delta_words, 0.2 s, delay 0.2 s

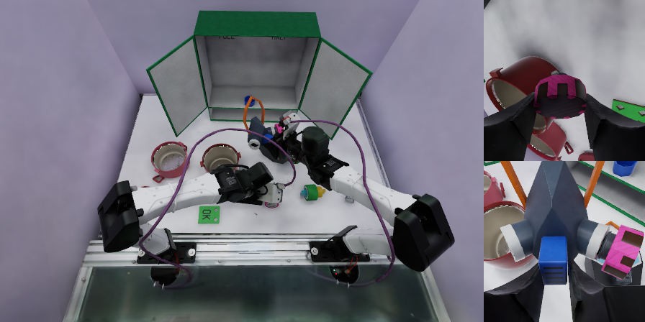R 94 658 447, -66 28 70, 74 10 66, 24. L 0 730 312, 25 87 42, -10 45 -89, 52. Camera 850, 0 87 49, 100 0 0

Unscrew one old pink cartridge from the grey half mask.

R right 0 tipaway 0 close 24 L left 6 down 20 near 21 tipnear 5 cw 30 tipleft 17 close 41
